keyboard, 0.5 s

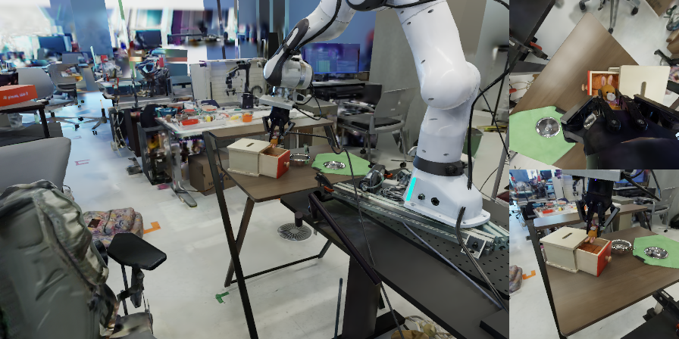R 79 409 1376, -17 98 -8, -90 -13 41, 33. Camera 554, 0 36 93, 100 1 0

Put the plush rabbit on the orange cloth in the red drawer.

> a1 x33
